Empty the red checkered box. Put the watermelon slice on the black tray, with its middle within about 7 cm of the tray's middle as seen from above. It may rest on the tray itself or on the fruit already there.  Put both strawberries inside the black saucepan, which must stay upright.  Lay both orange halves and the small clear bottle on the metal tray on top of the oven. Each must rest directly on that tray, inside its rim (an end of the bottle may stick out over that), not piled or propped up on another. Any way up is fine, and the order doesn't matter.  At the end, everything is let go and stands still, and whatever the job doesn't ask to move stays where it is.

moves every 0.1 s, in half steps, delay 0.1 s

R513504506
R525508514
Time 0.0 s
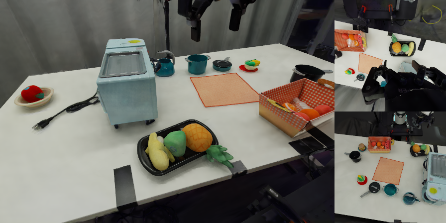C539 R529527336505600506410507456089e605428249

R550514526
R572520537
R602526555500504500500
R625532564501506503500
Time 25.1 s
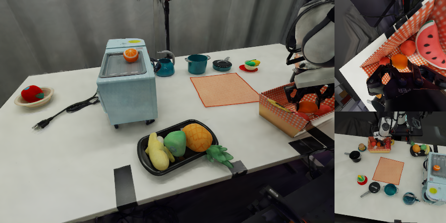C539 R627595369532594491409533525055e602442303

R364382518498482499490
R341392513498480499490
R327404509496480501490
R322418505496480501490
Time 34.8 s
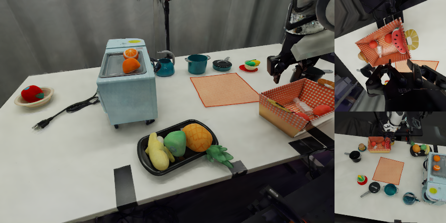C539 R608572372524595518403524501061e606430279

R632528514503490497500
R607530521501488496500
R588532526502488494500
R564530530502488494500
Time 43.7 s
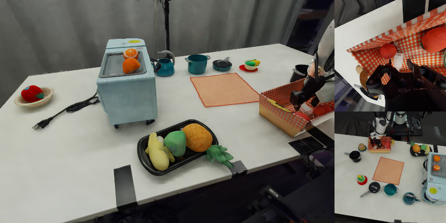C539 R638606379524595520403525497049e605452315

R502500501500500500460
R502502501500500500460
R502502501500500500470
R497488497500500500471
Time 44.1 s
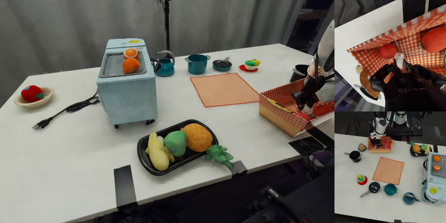C539 R638606379524595520403525497029e605452315

R490474491500500500471
R481450488500500500471
R476428484
R466398483
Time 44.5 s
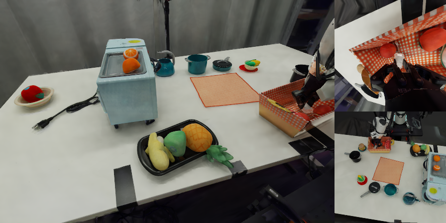C539 R636602379523595521403524498029e606448310

R457374482
R442348478500498500490
R430332470
R409330463499496502490
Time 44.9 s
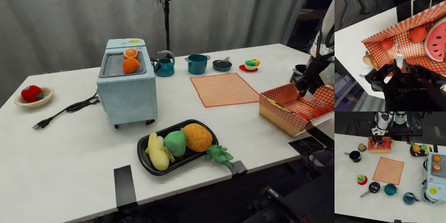C539 R630584379524594522403526497029e608437294

R395334461499494504490
R375348463500494506490
R361364467500494506490
R345386474500494506490
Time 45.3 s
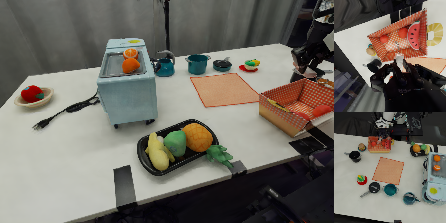C539 R614560377523594524403525495029e610429271

R333406483498494506490
R322430493498494508490
R317446503500498508490
R311466516500500506490
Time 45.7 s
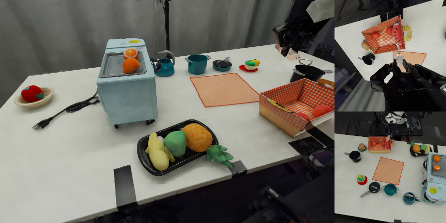C539 R590546375520594527403523489029e609427260

R307482521498500506490
R301494526498500506490
R298506531496500507490
R294512534496500507490
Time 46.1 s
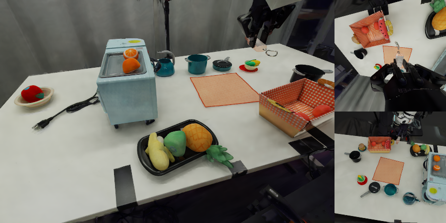C539 R564541376517594531403522486029e604428263

R294514536494502506490
R291514537494502506490
R288514536494502506490
R286516534494502506490
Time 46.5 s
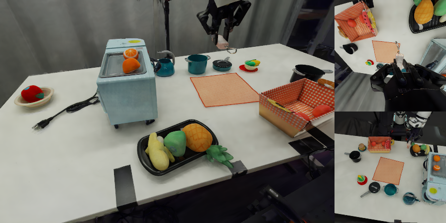C539 R537539380514593533403520484029e596430273

R284518533494502506490
R285520531494500505490
R284520533496500505490
R284524533
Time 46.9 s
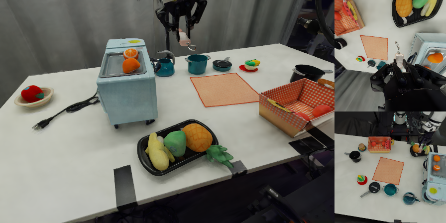C539 R509537383510594533403517481029e585436284

R286526536497500503490
R288532536
R288538536499500502490
R305548535
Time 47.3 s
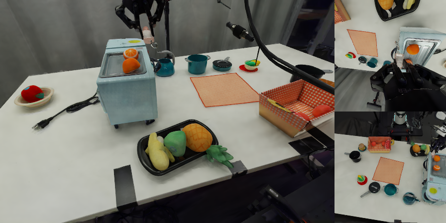C539 R482536386508594534404515479029e571447294

R321558530
R351568527
R373576525
R406578521
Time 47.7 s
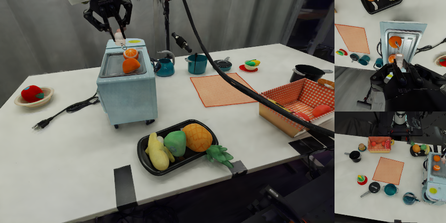C539 R462539389507594534404515478029e558461300

R430576516
R456562505
R475548499
R483536493
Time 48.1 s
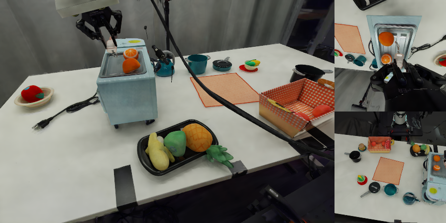C539 R456545392507594533403514479029e552471303

R485530489
R485530489
R485532487
R487534488
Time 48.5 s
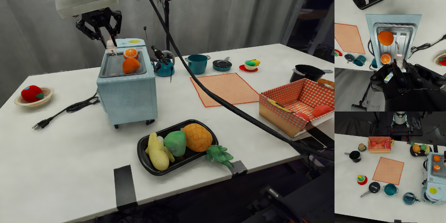C539 R456544392506594533403514479029e552472303

R488534486
R487532489
R488524492
R492512498
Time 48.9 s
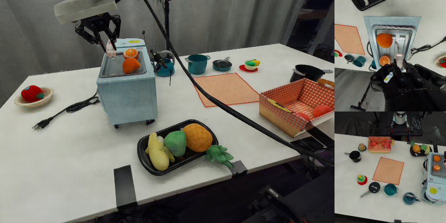C539 R455548390508594533403516479029e551474303

R497502501
R501496504
R503494503
R502496501
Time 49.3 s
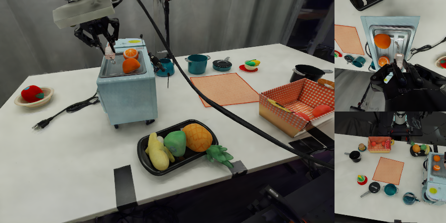C539 R454549390508594534403516480029e549475303

hold
hold
R501502496
R501502496
hold
R501502496
hold
R501502496
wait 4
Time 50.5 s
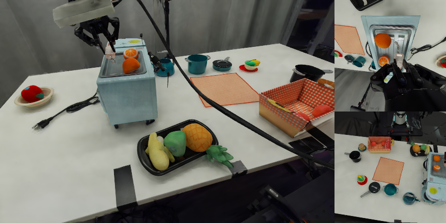C539 R454549390508594533403516480029e549475303

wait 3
R499510502
R497522503
R496532505
R491540508
R489540509
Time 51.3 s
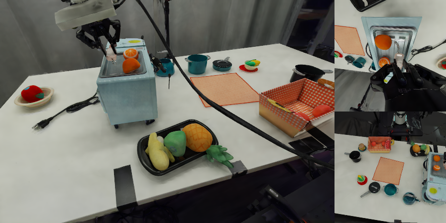C539 R455551390510594532404517480029e549476303

R486536510
R486524510503500505519
R486514510505500506519
R486506510505500506519
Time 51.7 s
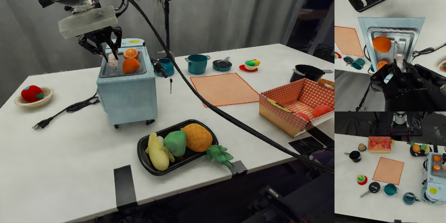C539 R455555390510594532404517479035e549477304

R488504511505500506513
R496490507503500505500
R501478504
R521460500
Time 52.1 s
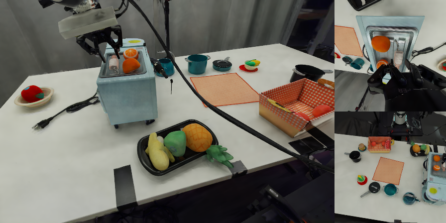C539 R454555390509594532403516479048e550476304

R539442495
R577440488498498506522
R608442483495496509522
R651462474491492516521
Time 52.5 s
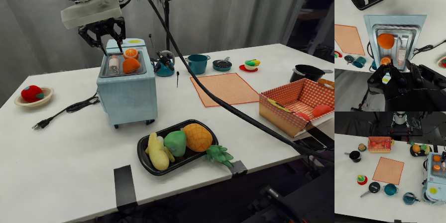C539 R460548392506594533403513480059e556467303

R685478466486488519511
R709502454483484520500
R733538432478482516500
R741578414474482515500
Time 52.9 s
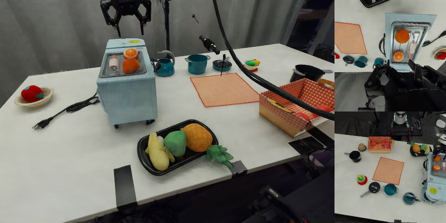C539 R481537397489595530403497476070e574449300

R738600403472480514500
R727596410476480516500
R709564433483482522500
R695534454488484524500
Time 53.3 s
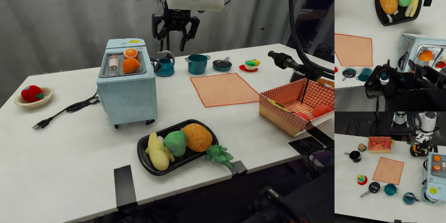C539 R514553386479597512406483471070e590438292

R685520466490484526500
R678518472490482526500
R673520477490482526500
R669524475488480526500
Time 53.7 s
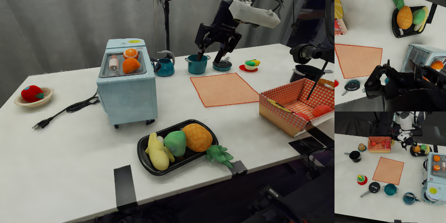C539 R543559381466594503411469468070e599434287

R668524479485480527500
R665522480485482527500
R664522486485482529500
R662528490485482529500
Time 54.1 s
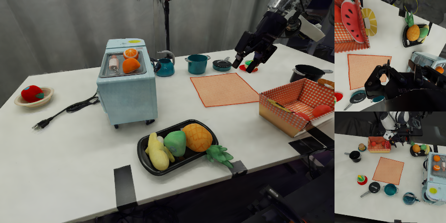C539 R571565376456589491417456466070e606434289

R661534496482482530500
R660540504485484527500
R664544511487484523500
R653546512491486516500
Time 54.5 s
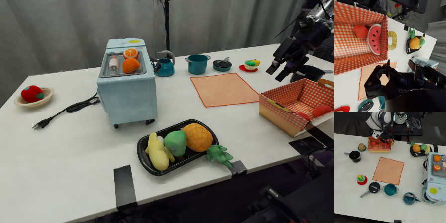C539 R595570372445582482425442467070e615437295

R641544513495488511500
R615540513498488506500
R596534513499490502500
R571528516500490500500
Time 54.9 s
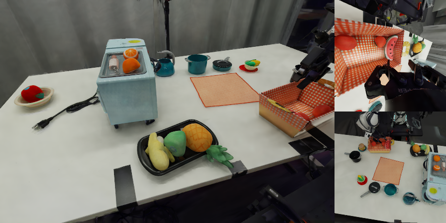C539 R614577371442578479428438467070e623442301

R554524515500490500500
R534516513500490500500
R522508509500490500500
R517502507500490500500
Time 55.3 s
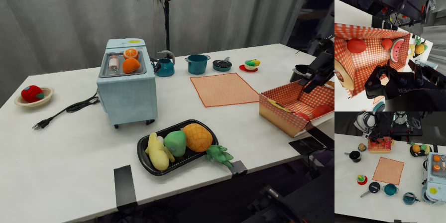C539 R618580371442578479429438467070e625444304

R516498509501492498500
R518498510501492498500
R518498510501492498500
R517498512501492498500
R517498512501492498500
R515498511500492500500
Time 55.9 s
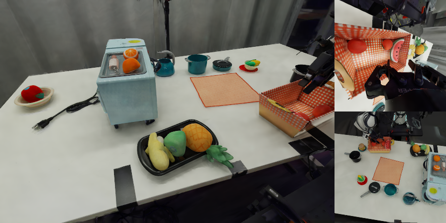C539 R618580371442579478429438466070e626445304

R510500507
R507504504
R501504503
hold
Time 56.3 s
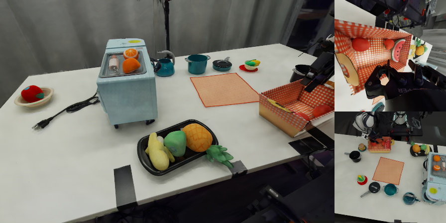C539 R620580372443578476430438464070e626446305

hold
hold
hold
hold
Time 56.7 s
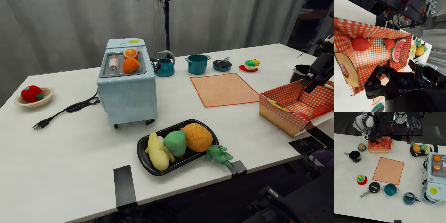C539 R620580372443578476430438464070e626446306

hold
hold
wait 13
R492508493
R486512491
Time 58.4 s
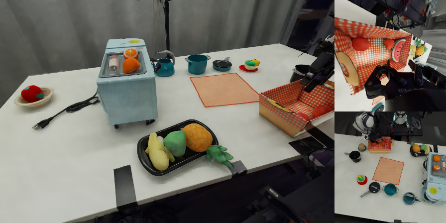C539 R620580372443578476430438464070e626446306

R476532488499502497500
R471550491497502497500
R463570491497504495500
R459584491497506495500
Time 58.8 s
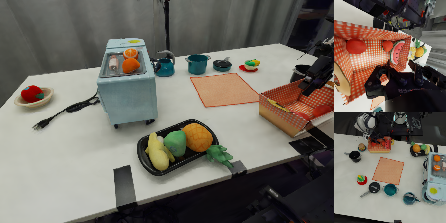C539 R616583368443578473431437464070e625447307

R458586495499506496500
R456582499501508498500
R461570505503508499500
R464562508504508499500
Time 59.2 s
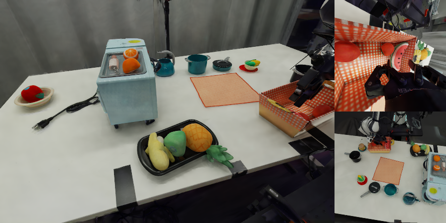C539 R611593364445578471430438466070e624449310

R470554509504506499500
R474548511504506501500
R477542512504506501500
R481538513506506502500
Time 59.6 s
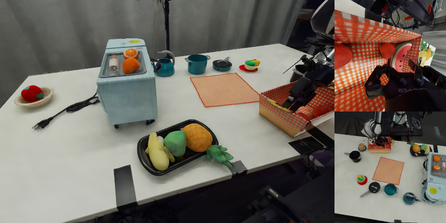C539 R607598363445578471429438467070e624451312

R486532510506504500500
R489526509506504500500
R491522510506504500500
R492518512506504502500
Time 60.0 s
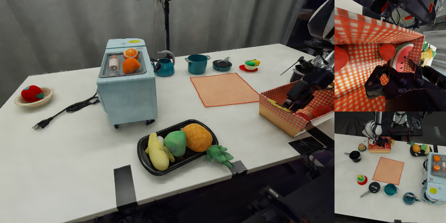C539 R607600362445578471429438467070e624451313

R491518514506504502500
R493516517506504502500
R493516517506504502500
R493516517506504502500
R494516513506502502500
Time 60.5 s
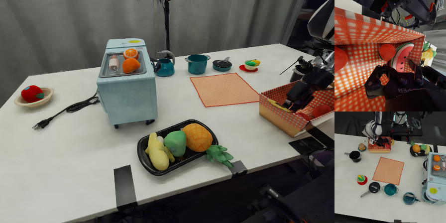C539 R606600363444579473429438467070e624452313

R496514507
R499510504
R501504503
R503498503
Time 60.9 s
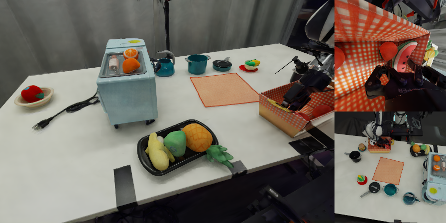C539 R605602363444579474429438467070e624452314

R503496503
R501496504
R501496504
R499496504
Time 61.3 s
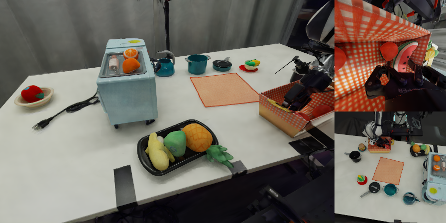C539 R606602364444579475429438467070e625453314

hold
hold
hold
hold
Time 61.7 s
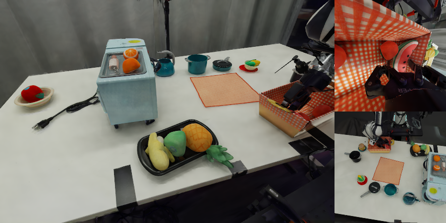C539 R606602364444579475429438466070e625453314

hold
R501498498498500499460
R499500497498500499460
R499500497498500499460
R499500497498500499460
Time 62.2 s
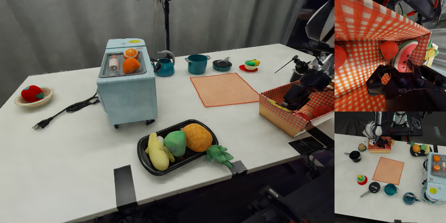C539 R605602364444579475429438466049e625453314

R501500498498500499460
R503500499500500500460
R503486497500500500460
R503470497500500500460
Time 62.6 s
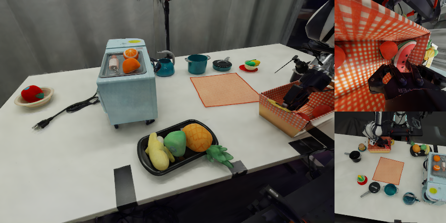C539 R605602364444578474429438466045e624452313

R504442499
R506414502
R501380504499490497490
R494358505497480495490
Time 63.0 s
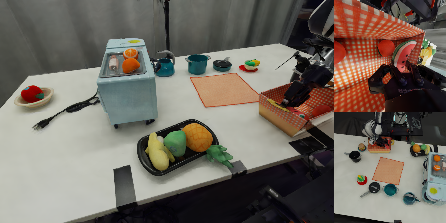C539 R605595366443578475430437465045e623449310

R471356497496462492490
R447362490496450492490
R407386477497436491490
R376408468497428491490
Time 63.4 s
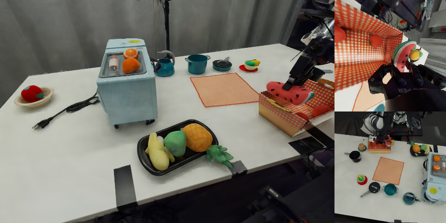C539 R598574367450578463439438451045e617442303

R351436460497420489490
R340456456497414489490
R336478455499412489490
R337490457499412489490
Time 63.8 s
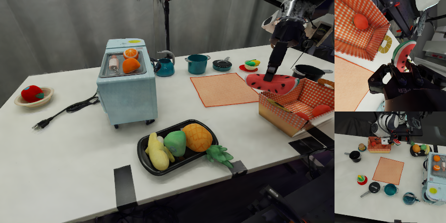C539 R573566360473580446462440430045e607441302

R339506460501412490490
R339520464500412492490
R338530468500412492490
R337534472498412493490
